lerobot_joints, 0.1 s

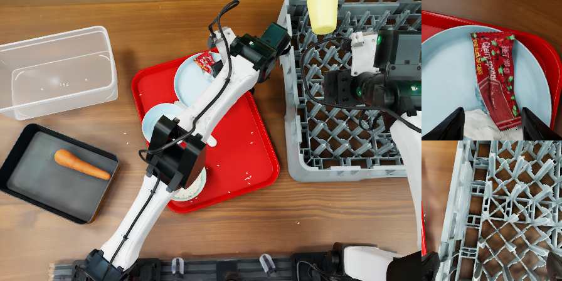R joints -5 84 73 -46 -4 -9, 373 -261 215, 55 5 -83, 10 -100 0, 83. L joints -37 154 148 -75 -35 -65, 486 -11 79, 45 36 -81, 52 -85 -9, 46. Camera 40 23 891, 30 0 -95, -3 -100 -1
{"right_j1.pos": -4.6, "right_j2.pos": 83.5, "right_j3.pos": 73.4, "right_j4.pos": -46.5, "right_j5.pos": -3.9, "right_j6.pos": -8.7, "right_grip.pos": 88, "left_j1.pos": -37.0, "left_j2.pos": 154.2, "left_j3.pos": 148.3, "left_j4.pos": -75.1, "left_j5.pos": -34.8, "left_j6.pos": -64.7, "left_grip.pos": 48}

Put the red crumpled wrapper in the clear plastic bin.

{"right_j1.pos": -4.7, "right_j2.pos": 83.0, "right_j3.pos": 73.3, "right_j4.pos": -46.2, "right_j5.pos": -3.9, "right_j6.pos": -8.8, "right_grip.pos": 88, "left_j1.pos": -36.7, "left_j2.pos": 154.4, "left_j3.pos": 148.2, "left_j4.pos": -74.5, "left_j5.pos": -34.4, "left_j6.pos": -64.4, "left_grip.pos": 75}
